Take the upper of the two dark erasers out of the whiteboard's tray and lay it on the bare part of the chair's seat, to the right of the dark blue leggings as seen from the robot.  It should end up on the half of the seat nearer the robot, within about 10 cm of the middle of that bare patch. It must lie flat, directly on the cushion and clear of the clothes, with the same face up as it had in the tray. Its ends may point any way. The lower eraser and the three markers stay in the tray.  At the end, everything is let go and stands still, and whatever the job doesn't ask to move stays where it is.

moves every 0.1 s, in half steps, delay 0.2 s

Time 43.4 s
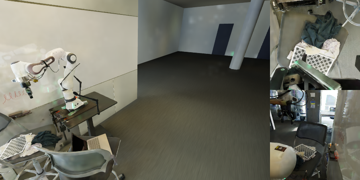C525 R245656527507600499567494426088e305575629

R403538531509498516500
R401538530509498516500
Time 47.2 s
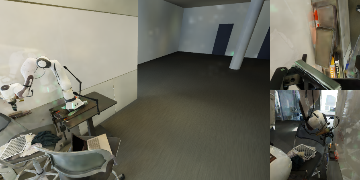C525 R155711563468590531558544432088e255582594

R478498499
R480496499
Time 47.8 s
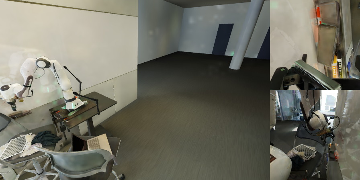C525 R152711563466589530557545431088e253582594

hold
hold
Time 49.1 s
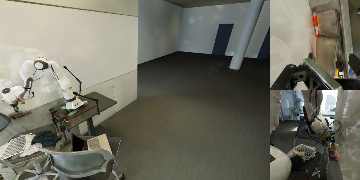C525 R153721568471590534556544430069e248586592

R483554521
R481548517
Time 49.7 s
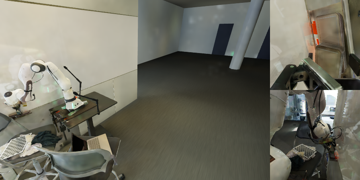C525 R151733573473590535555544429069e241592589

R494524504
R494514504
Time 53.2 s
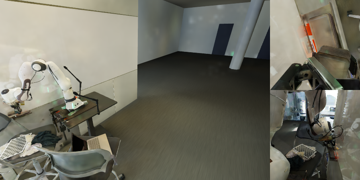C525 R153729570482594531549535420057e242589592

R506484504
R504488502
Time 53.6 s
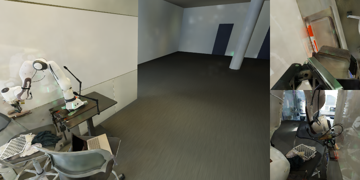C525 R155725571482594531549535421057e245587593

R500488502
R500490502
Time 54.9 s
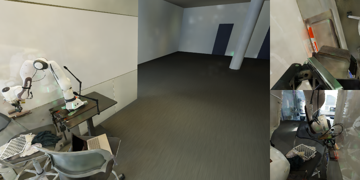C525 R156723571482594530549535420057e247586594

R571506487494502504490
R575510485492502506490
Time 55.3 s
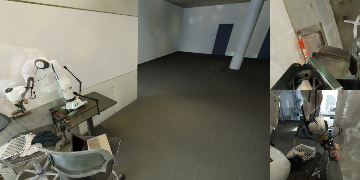C525 R167726571484594530549533420057e251583595

R587526477488504506490
R583526477488502506490
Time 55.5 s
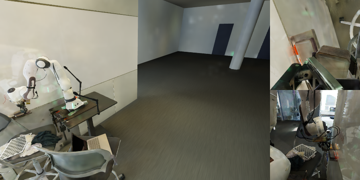C525 R173727570485595528549531418057e253582595

R583530475486502507490
R581532473486502507490
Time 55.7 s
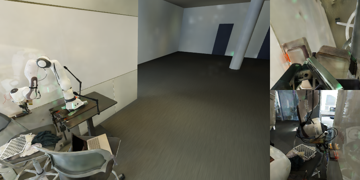C525 R180730568486596525548529417057e255581595

R579532473486504505490
R579536471484504505490
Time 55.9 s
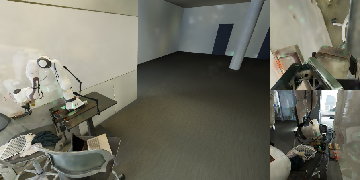C525 R186732567486596523547527416057e256581595

R577536469484504505490
R575538471484504503490
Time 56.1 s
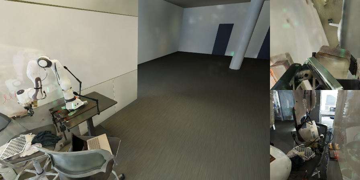C525 R193735565486597520547524415057e256580595

R573546471484504503490
R571554471484504501490
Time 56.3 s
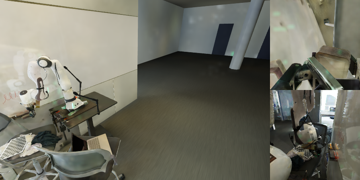C525 R199738563485597517546522414057e257580594

R567562472486506501490
R563576472486506499490
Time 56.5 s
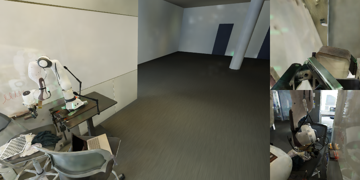C525 R204740561485598514545519413057e257581593

R559586474488504500490
R553590476488504498490
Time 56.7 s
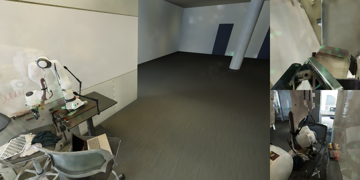C525 R210743560484598511544517412057e255582591

R541598477492504498490
R531608477494504498490
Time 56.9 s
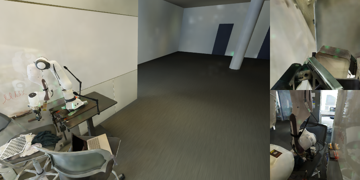C525 R215748559484598508543514411057e253584587

R525610479
R519612481
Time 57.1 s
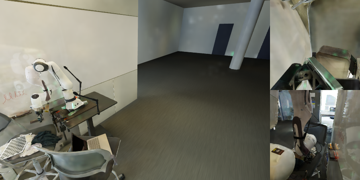C525 R219753558484598506543513410057e250588581

R513606484
R504594490
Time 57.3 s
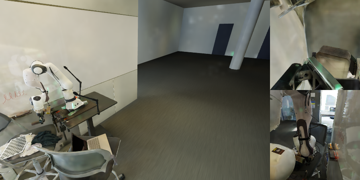C525 R222759557483598505543512410057e247593576

R500580494
R498568496
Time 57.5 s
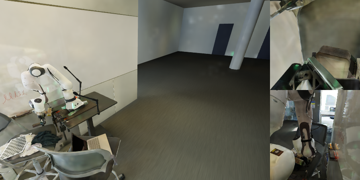C525 R224765555484599505542512410057e242598574

R498558496
R498550498
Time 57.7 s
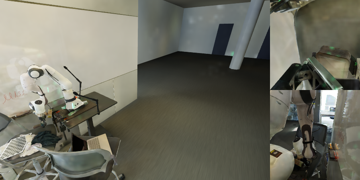C525 R224770555484599505542512410057e239602573

R498544498
R498540498
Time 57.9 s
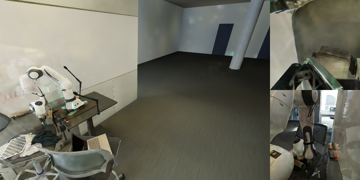C525 R224773555485599505542511410057e236605573

R498538500
R500538500
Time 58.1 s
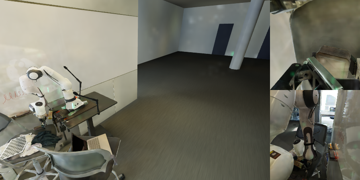C525 R224774555485599505542511410057e235606573

R500536500
R500532500
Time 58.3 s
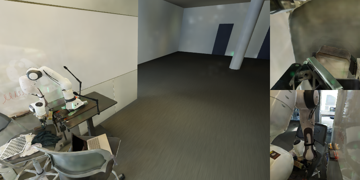C525 R224776555485599505542511410057e234608572

R498528500
R498522502
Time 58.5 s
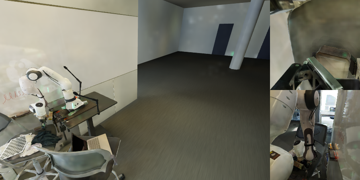C525 R224777554485599505542511410057e233609572

R498520502
R498520502
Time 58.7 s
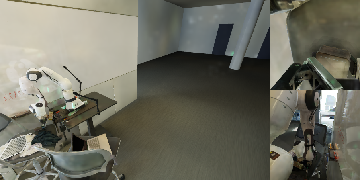C525 R224778554485599505542511410057e233609572

R498518502
R500518502
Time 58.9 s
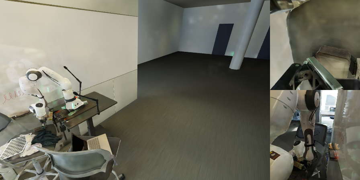C525 R224778554485599505542511410057e233609572

R500514502
R500508500
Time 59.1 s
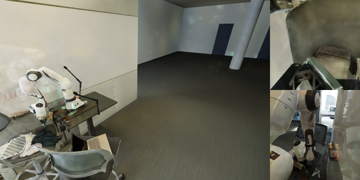C525 R224779554485599505542511410057e232610572

hold
R500500500
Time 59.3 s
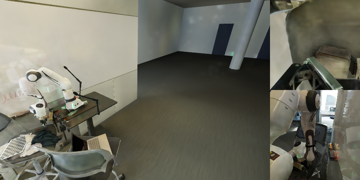C525 R224780555485599505542511410057e232611572

hold
hold
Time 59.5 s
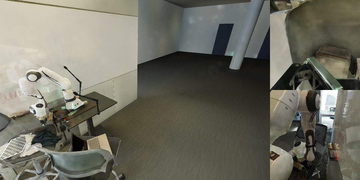C525 R224780555485599505542511410057e231611572

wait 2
R500500502500500500531
R500500502500500500531
R500498502500500500531
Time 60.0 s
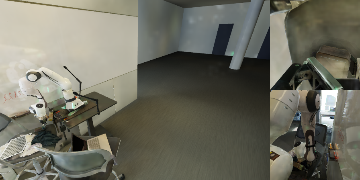C525 R224780554485599505542511410057e231611572

R498498502500500500524
R500488502500500500514
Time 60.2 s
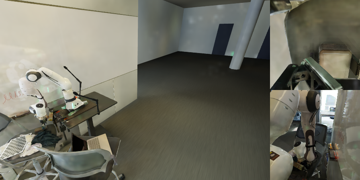C525 R224780554485599505542510410069e231611572

R502478500500500500505
R506446498
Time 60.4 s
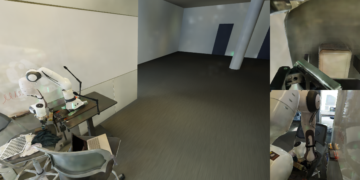C525 R224780554485599505542510410085e231611572

R508416496
R512376492
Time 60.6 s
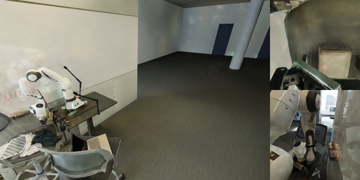C525 R224780554485599505542510410088e231611572

R514344489
R517338485
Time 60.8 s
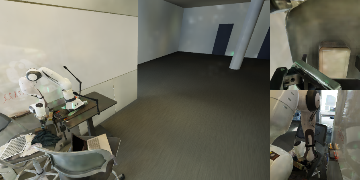C525 R224777554485599505541511410088e233609573

R519342483
R522372489
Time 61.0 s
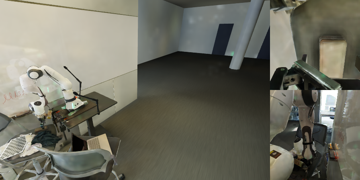C525 R223769553486599506541511410088e239602573

R524402497
R520434505
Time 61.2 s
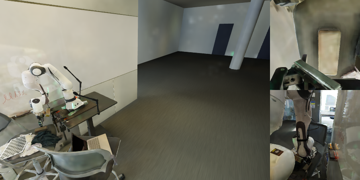C525 R223760551485599506541512410088e246594576

R516458509
R512472508
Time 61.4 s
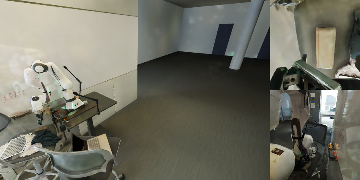C525 R224754550485599505542511410088e250589579

R508478506
R506480504
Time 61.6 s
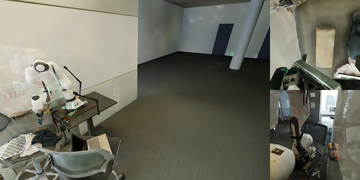C525 R225753551485599505542511410088e252588581

R504480502
R504480500
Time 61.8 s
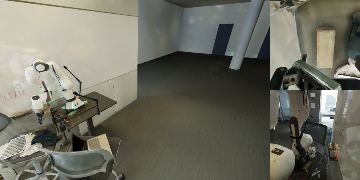C525 R225752551485599505542511410088e252587581

R504482498
R504488498
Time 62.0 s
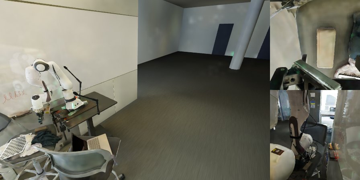C525 R225752552485599505542511410088e253587582

R502494498
hold
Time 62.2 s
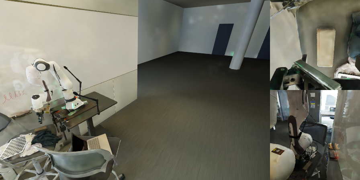C525 R226750551485599505542511410088e254586583

R498504500
R498506500
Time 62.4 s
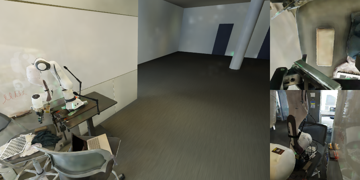C525 R226749551485599504542510410088e255585583

R498506500
R498506500
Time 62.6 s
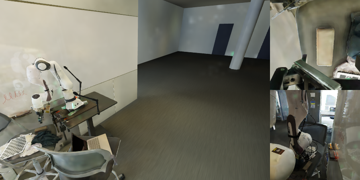C525 R226749551485599504542510410088e255585583

R498506500
R498506500
R498506500
R498506500
R498506500
R498506498
R496504498
R496502496
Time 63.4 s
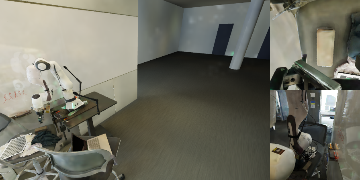C525 R226749552485599505542510410088e255585583

hold
hold
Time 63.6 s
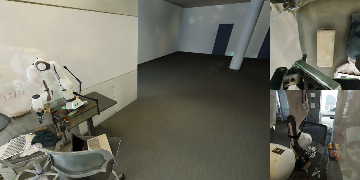C525 R226750552485599505542511410088e255585583

hold
hold
